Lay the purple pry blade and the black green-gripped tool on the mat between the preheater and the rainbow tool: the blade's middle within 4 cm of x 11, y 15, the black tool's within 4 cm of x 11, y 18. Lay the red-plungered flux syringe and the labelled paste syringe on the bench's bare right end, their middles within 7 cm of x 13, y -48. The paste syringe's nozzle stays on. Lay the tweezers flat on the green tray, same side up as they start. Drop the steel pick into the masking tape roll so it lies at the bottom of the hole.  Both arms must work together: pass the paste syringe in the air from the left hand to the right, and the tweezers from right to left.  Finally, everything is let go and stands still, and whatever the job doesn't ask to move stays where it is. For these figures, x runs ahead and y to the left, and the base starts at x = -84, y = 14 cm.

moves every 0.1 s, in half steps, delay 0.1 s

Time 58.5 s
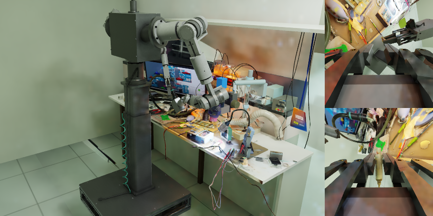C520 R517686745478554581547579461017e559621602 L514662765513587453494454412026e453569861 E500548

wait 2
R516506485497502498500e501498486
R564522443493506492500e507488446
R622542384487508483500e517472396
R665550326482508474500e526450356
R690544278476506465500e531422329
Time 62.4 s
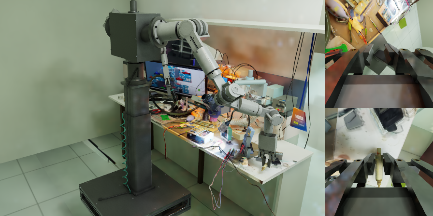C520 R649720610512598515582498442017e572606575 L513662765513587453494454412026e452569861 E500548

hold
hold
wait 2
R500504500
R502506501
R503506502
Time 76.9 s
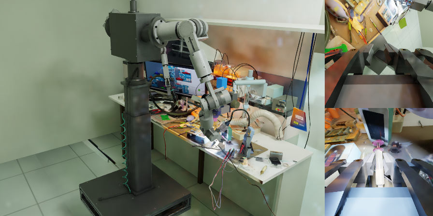C520 R597720690542559569579515440018e554614576 L513662765513587453494454412026e452569861 E500548

hold
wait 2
R502494501503502500500
R502488501507506498500
R498480499508506499500
R495474496507506500500
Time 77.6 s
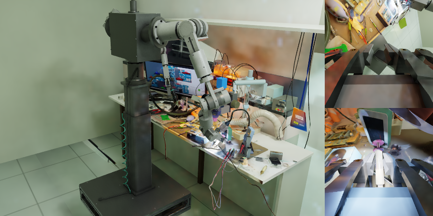C520 R598718691544556570577516438018e553614575 L513662765513587453494454412026e452569861 E500548

R485474479502504501500
R475474467499502504500
R479484467496498505500
R489492472495496504500
R491496471494496501500
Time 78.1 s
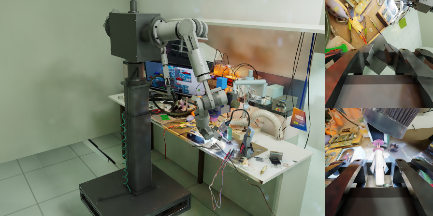C520 R593712685543558569576518437018e547610568 L513662765513587453494454412026e452569861 E500548

R491496471494498501500
R490496473493498502500
R492496474494496501500
R494498481
R497496480496500502500
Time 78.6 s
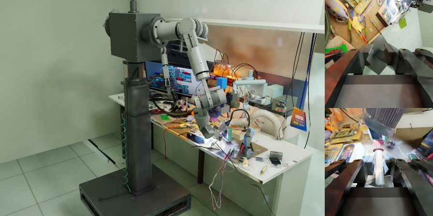C520 R591711678541561568578516439018e544607562 L513662765513587453494454412026e452569861 E500548

R499494474495500504500
R501496471495500504500
R500496473496500502500
R499496472495502504500
R499494472493500502500e461490489
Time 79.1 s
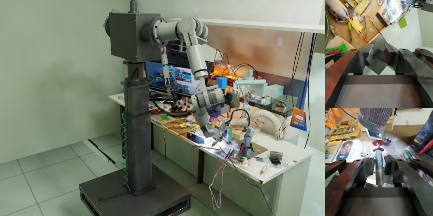C520 R591709671539565565577515439018e540604557 L513662765513587453494454412026e452569861 E500548

R501494471
R504472454499502502500
R515446439500504497500e483452448
R517430440501498496500
R519420447501492496500
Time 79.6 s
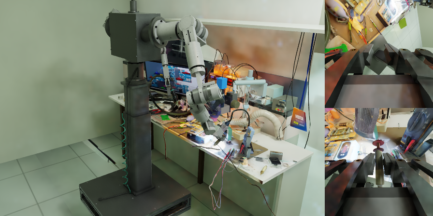C520 R592701660540566564577514437018e535596549 L513662765513587453494454412026e452569861 E500548

R522424439497492498500
R520430433493492500500
R514446441492494501500
R509462447490496503500e490448470
R507480470
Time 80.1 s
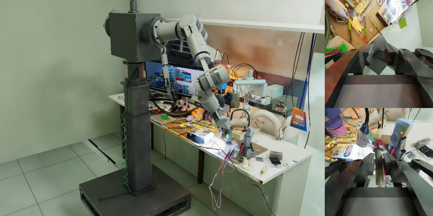C520 R598683645536568563580511442018e540578535 L513662765513587453494454412026e452569861 E500548

R500496490
hold
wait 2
R511506498500500497500e503504502
R540522482494502495500e503518510
R576540464488504493500e502534521
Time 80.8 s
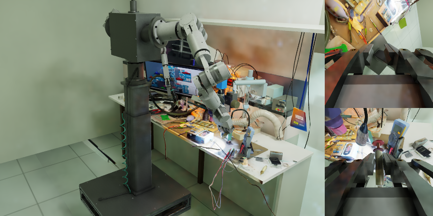C520 R600682642536570562581509442018e540576534 L513662765513587453494454412026e452569861 E500548

R604554450483502490500e502548531
R621564437482504491500e504558542
R624566429482506494500e505566551
R612566426486508499500e507568558
R593566434490508503500e511566563
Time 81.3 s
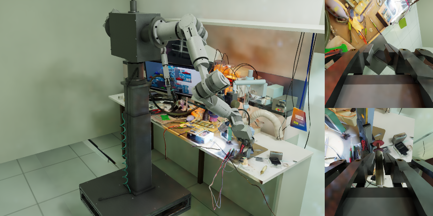C520 R629698625544576548580492440018e541589544 L513662765513587453494454412026e452569861 E500548

R571564448497508508500e515564568
R543560465505506511500e514558569
R522552487509504512500e515550568
R506544509515504511500e514542562
R494534518516502509500e512532551
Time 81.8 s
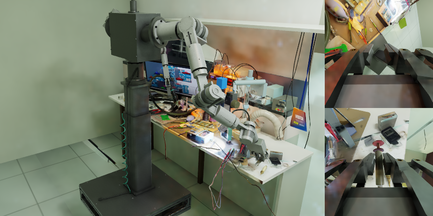C520 R643714615540579547578498437018e545604561 L513662765513587453494454412026e452569861 E500548

R493522522512502507500e510522540
R497512515508500503500e505514524
R500504507e503506510
hold
hold
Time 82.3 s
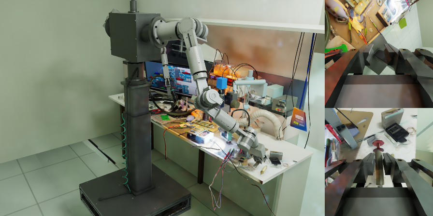C520 R642718618537577553577506437018e547609569 L513662765513587453494454412026e452569861 E500548

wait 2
R502502501
R503504500
R503506500
R503506500
R502504501
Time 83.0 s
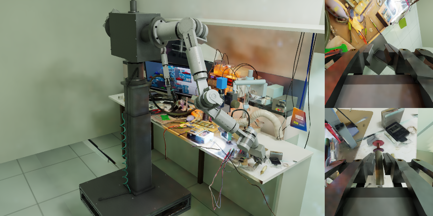C520 R642719618537577553577506437018e547609569 L513662765513587453494454412026e452569861 E500548

R502506501
R502508501
R502506501
R502506501
R502506501
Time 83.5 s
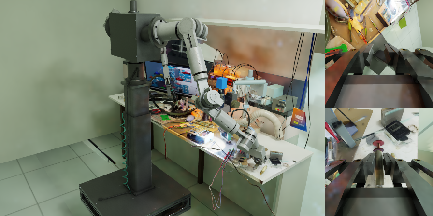C520 R642720618537577553577506437018e548610571 L513662765513587453494454412026e452569861 E500548

R502506501
R500508503
R500506503
R502506501
R502506501
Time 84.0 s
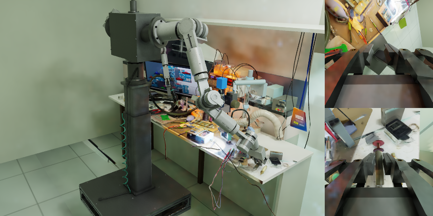C520 R643722619537577553577506437018e549611572 L513662765513587453494454412026e452569861 E500548

R502506501
R500506500
hold
hold
hold
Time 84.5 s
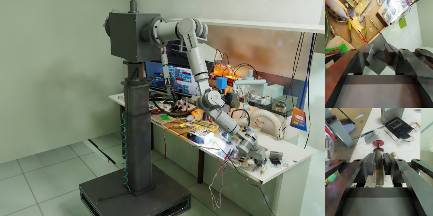C520 R643723619537577553577506437018e550611573 L513662765513587453494454412026e452569861 E500548

hold
R500502500500502500514
R500500500500502500510
R500500500500500500507
hold
hold
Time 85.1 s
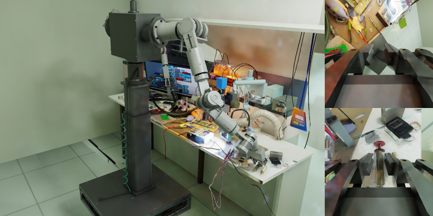C520 R642723619537576553577507437027e549611572 L513662765513587453494454412026e452569861 E500548

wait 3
R495482496
R492464494
R469452505
R449446515
R439444522
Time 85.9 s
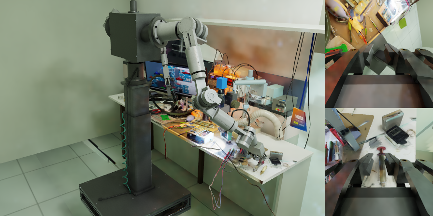C520 R639714620537576553577507436027e542608567 L513662765513587453494454412026e452569861 E500548

R432446522
R431442529498498499495
R430444528498498499495
R430446528500500500494
R431442526
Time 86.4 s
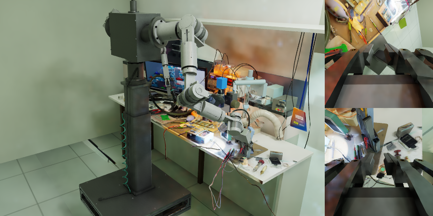C520 R621699628537576553577507436023e525600557 L513662765513587453494454412026e452569861 E500548

R443452520
R454464516
R477482511
R494498501
hold
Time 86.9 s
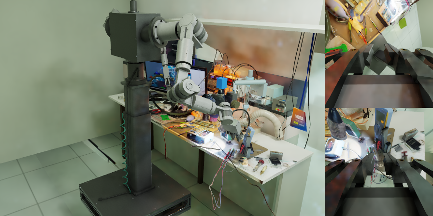C520 R610689633537576553577507437021e515596555 L513662765513587453494454412026e452569861 E500548

hold
R486524519497498500500e497514515
R453578577496492499500e491544553
R412622654497480498500e486572597
R383624710496470495500e489578623
R374592715498468493500e490564619
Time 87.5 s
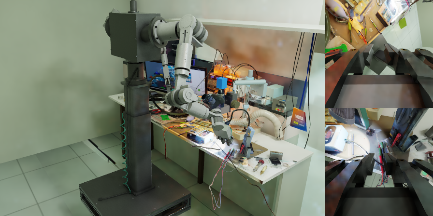C520 R596708654532578554583504445021e513604566 L513662765513587453494454412026e453569861 E500548

R417546655500476493500e494538582
R466514567501488496500e498514533
R495502514
hold
hold
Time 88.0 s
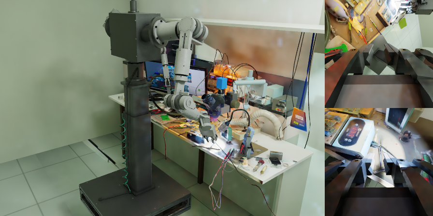C520 R581717681528576558590500457021e512612582 L513662765513587453494453412026e452569861 E500548

hold
R503502500
R504504501
R504506501
R504506501
hold
R502504501
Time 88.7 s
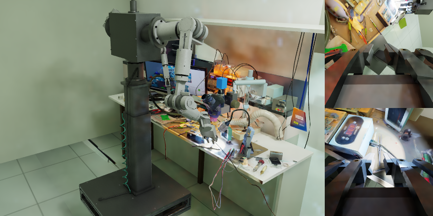C520 R582718681528577558590500457021e513613582 L513662765513587453494453412026e452569861 E500548

R502506501
R503506502
R503506502
R502506501
R502504501
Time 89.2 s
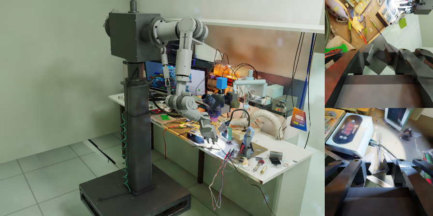C520 R583720681528577558590500457021e514613582 L513662765513587453494453412026e452569861 E500548

R502504501
R502506501
R502506501
R502506501
R502508501
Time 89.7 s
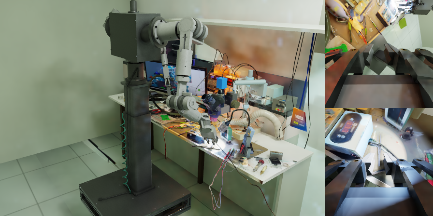C520 R583721681528577558590500457021e515614583 L513662765513587453494453412026e452569861 E500548

R502506501
R502504501
R502506501
R502508501
R502506501
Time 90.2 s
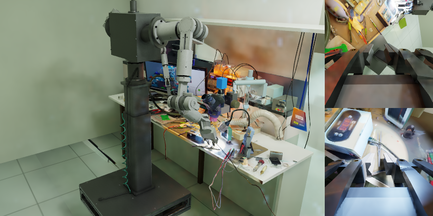C520 R583723682528577558590500457021e516614583 L513662765513587453494453412026e452569861 E500548

R502506501
R502506501
R502506501
R500506500
R500506500
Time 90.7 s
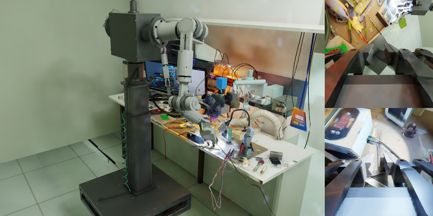C520 R583724682528577558590500457021e517615583 L513662765513587453494453412026e452569861 E500548

R500506500
hold
R501504498
R500500500
R500500500
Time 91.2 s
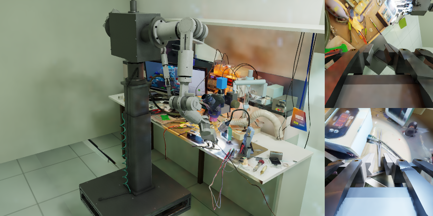C520 R583725682528576558590500457021e518615583 L513662765513587453494453412026e452569861 E500548

hold
hold
hold
R500500500
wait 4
R500500500500500500494
R500500500500500500494
R500500500500500500489
R500500500500500500491
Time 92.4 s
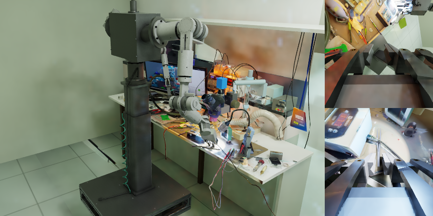C520 R584725682528576558590499457014e518615583 L513662765513587453494453412026e453569861 E500548

R500500500500500500492
R500500500500500500495
hold
hold
hold
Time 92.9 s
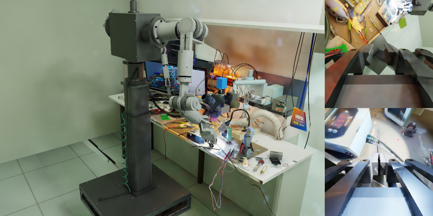C520 R584725682528576558590499457004e517615584 L513662765513587453494453412026e453569861 E500548

R500500500500500500504
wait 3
R500494500496500502500
R500490497492500504500
R497490490486500505500
R492488487485498507500
R490490483486498505500
R490492480490500503500
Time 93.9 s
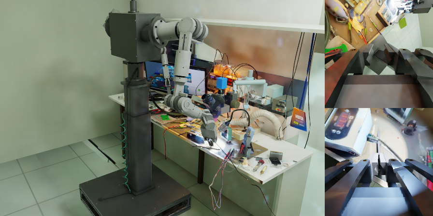C520 R583722680524583550590500457004e512615589 L513662765513587453494453412026e453569861 E500548

R488492479492500504500e496496492
R488492479491500506500e500498490
R490492480490498503500
R491492479490500503500
R491492479492500504500
